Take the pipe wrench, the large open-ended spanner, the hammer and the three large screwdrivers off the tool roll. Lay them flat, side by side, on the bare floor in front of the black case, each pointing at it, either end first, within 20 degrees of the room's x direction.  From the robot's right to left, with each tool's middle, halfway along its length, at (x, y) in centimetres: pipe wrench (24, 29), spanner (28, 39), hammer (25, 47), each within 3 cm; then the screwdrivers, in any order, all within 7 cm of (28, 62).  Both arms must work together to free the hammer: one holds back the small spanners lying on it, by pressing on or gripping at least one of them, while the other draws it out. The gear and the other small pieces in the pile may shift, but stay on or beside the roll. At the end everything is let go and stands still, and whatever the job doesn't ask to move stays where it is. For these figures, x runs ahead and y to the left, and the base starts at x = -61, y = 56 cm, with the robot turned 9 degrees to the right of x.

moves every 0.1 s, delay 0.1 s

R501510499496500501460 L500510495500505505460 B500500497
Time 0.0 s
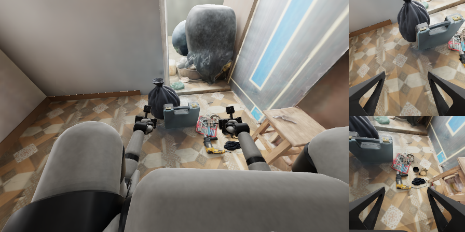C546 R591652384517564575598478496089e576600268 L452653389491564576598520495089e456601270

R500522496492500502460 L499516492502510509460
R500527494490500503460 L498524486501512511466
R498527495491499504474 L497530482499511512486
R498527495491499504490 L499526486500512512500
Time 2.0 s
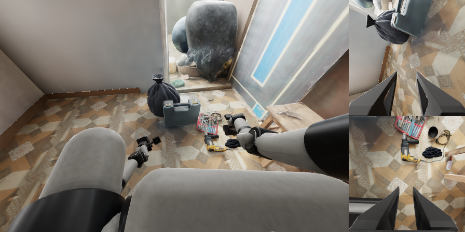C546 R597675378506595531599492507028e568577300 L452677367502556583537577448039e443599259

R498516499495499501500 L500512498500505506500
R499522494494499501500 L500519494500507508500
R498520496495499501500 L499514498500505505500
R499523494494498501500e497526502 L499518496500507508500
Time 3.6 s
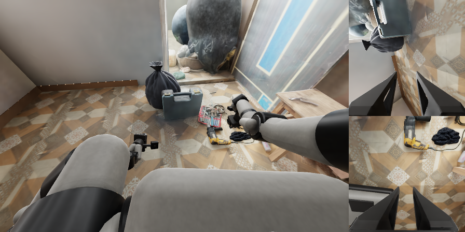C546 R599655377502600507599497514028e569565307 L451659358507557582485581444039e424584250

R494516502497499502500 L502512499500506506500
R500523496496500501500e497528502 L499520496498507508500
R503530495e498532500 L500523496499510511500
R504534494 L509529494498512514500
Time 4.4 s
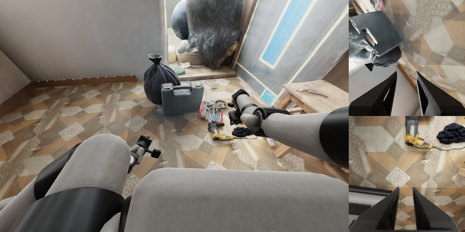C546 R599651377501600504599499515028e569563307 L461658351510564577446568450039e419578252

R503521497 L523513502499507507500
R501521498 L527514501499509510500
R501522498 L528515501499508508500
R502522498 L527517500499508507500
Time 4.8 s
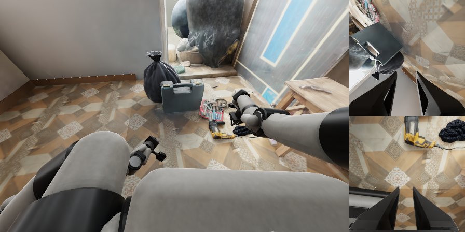C546 R599651376500600503599499514028e569563307 L470657350510566574434560455039e421579253

R502521498 L530515501499509509500
R502521498 L532514502499509508500
R502521497 L532515502499509508500
R503521497 L532514502499509509500
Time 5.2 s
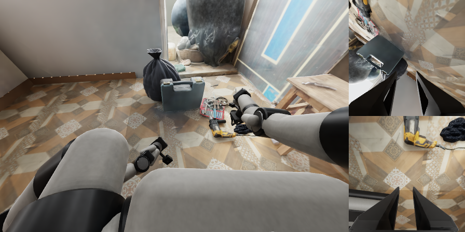C546 R600650376500600504599499514028e570563307 L483657348512569571422550464039e423582255

R503521498 L533515502499509509500
R501516498 L519510503500505505500
R501516498 L519510504500505505500
R501517499 L525513502498507508500
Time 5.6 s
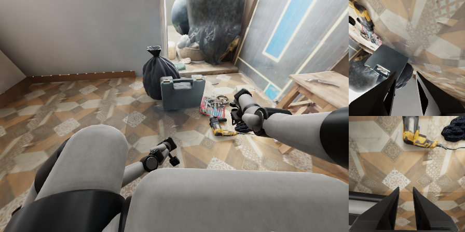C546 R601650376500600504599499514028e570563307 L493656346512571569414542471039e427585258

R502520499 L534515501498509508500
R501516498 L521511503500505505500
R501517497 L519513504499505506500
R501518497 L524515502498508509500
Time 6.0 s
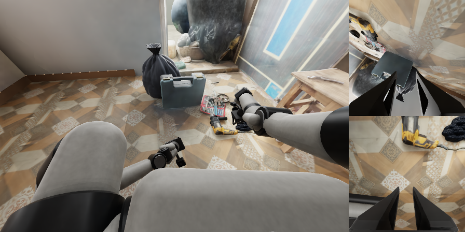C546 R602649377501600504599499513028e570563307 L504656345512574566408534479039e431587261

R501521497 L534515502498509508500
R500517497 L522510504500506505500
R500517498 L521512504499506506500e510513518
R501519498 L525515502498508508500e513514523
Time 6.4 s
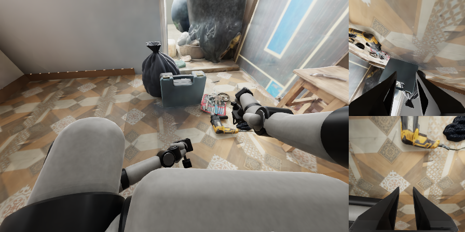C546 R602648376500600504599499514028e571563307 L515657343512577562404525489039e437589266

R501522498 L533515504498509508500
R499517499 L522510506500506505500
R499517499 L522512504499504504500
R500517499 L526515501497504504500
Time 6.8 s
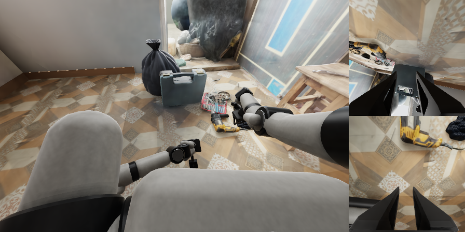C546 R603648376501600503599499514028e571562307 L525656343512580559401517498039e443590273

R500520499 L534516501497504503500
R501515499 L523510502498503502500
R502516499 L521513501497501501500e516514514
R502517500 L525516501496500502500e521518516
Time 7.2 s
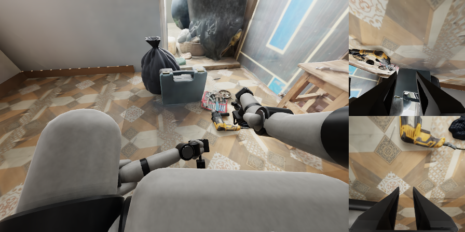C546 R603648376500600503599499514028e571563307 L536656341512583555401514502039e451593277

R502520500 L533517502496500501500
R502522500 L536516502496500500500
R503522500 L534519500495500501500
R503521499 L531519500495500501500
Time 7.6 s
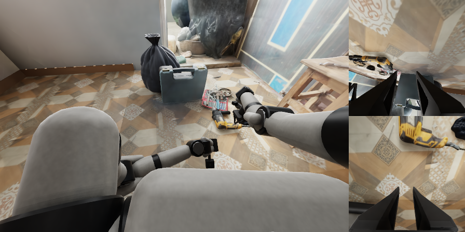C546 R604646377500600503599499514028e571561307 L549654341511586549401513500039e461593281

R502523498 L530520499494500500500
R502523500 L531519499494500500500
R500522500 L528517500495500500500
R500522500 L523519501495500501500
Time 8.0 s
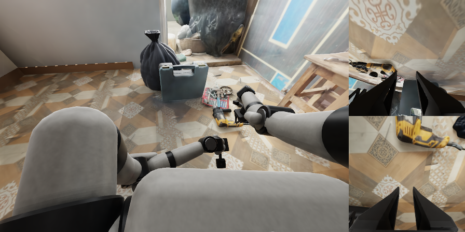C546 R605646377500600503599499514028e571561308 L562653339512590543401513501039e472593284

R501520500 L520518502495500501500
R502519499 L518517502495500501500
R502517498 L513512502497499500500
R501514498 L509510502497499500500
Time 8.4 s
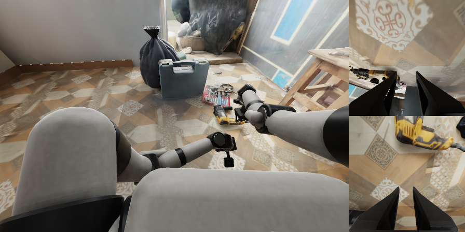C546 R605644378500600504599499514028e571560308 L569652338511592538401512500039e479592285

R502513498 L507511501497499501500e511504505
R501512498 L507509502497499501500
R498512499e503509499 L506507503
R497511500 L505505503498500500500
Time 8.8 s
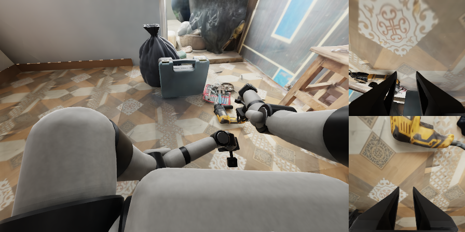C546 R606643378500600504599500514028e571560308 L571653337510594534401511499039e483592286

R500510499 L505505502
R504510497 L504506502498500501500
R503510498 L504505503
R501508497 L501503503
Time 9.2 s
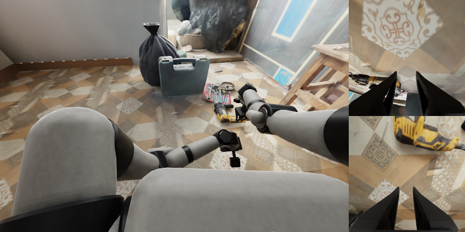C546 R606643378500600504599499515028e572559308 L574653336510594531401511499039e485591287

R500506497 L500501504
R500504497 L499500503
R501504496 L499499503
R500505496 L499498503
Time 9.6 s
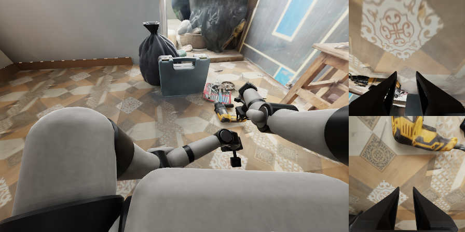C546 R606642378500600504599499515028e572559308 L574653336510594531401511499039e485591287

R499505497 L499498504
R499503498 L499499503
R499502499
R500502499
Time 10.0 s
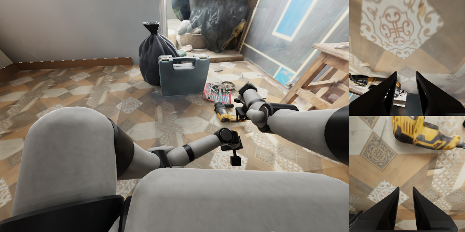C546 R605643377499600503599501514028e572559308 L574652337510594531401511499039e485591287

R502500501
hold
hold
hold
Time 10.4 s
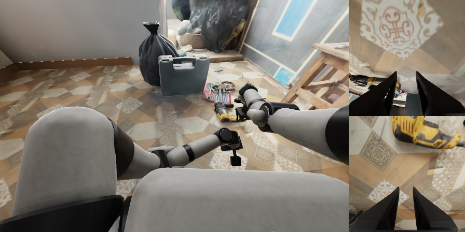C546 R606643377500600503599500514028e572558308 L574652337510594531401511499039e485591287

Re499505497
Re499505497
hold
hold
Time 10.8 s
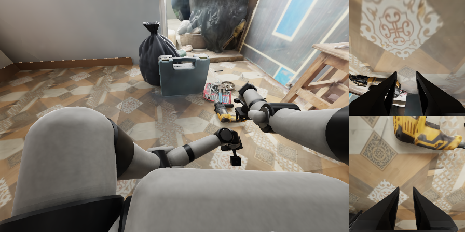C546 R606643378499600504599500514028e573559308 L574652337510594531401511499039e485591287

hold
hold
B505502498
B510503497
B514504496
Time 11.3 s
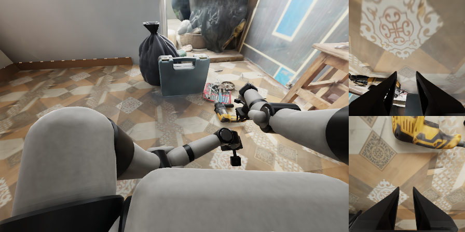C546 R606643377500600503599500514028e573559308 L574652337510594531401511499039e485591288

B518506496
B518506496
B519506496
B519506496
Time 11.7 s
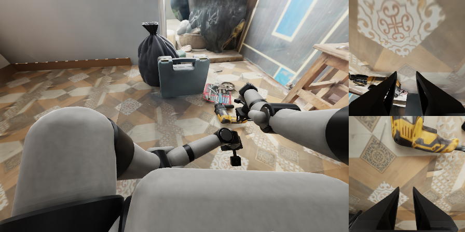C546 R606643377500600503599500514028e573559308 L574652337510594531401511499039e485591287

B519506495
B518506495
B518507496
B518507496
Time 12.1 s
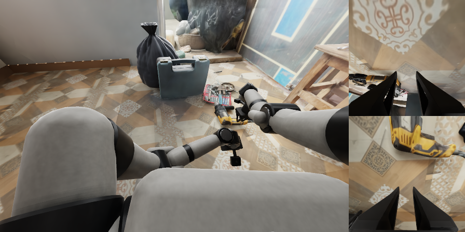C546 R606643377500600503599500514028e573559308 L574652337510594531401511499039e485591287

B518507496
B519506495
B519506495
B519506495
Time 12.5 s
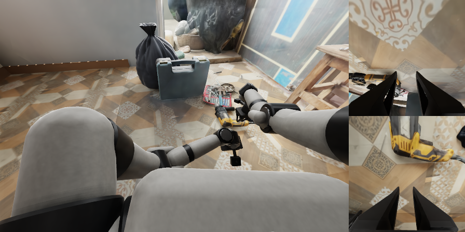C546 R606643377500600503599500514028e573559308 L574652337510594531401511499039e485591287

B519506496
B518506496
B518506496
B518506496
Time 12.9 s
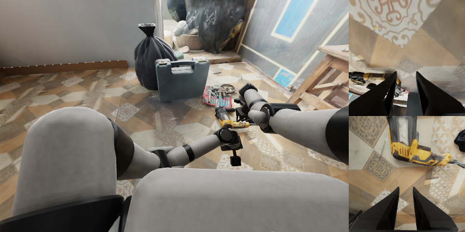C546 R606643377500600503599500514028e573559308 L574652337510594531401511499039e485591287

B518507495
B519507495
B519507495
B519506496
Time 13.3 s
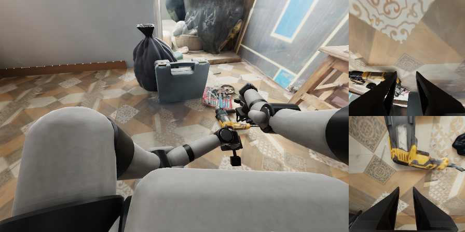C546 R606643377500600503599500514028e573559308 L574652337510594531401511499039e485591287

B518506496
B518506496
B518506495
B518506495
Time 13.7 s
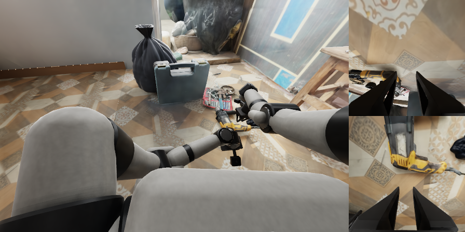C546 R606643377500600503599500514028e573559308 L574652337510594531401511499039e485591287

B519506495
B519506495
B519507496
B519507496
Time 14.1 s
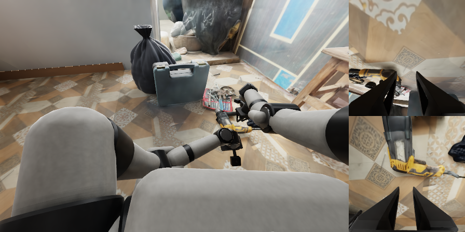C546 R606643377500600503599500514028e573559308 L574652337510594531401511499039e485591287

B518507496
B518506496
B518506495
B518506495
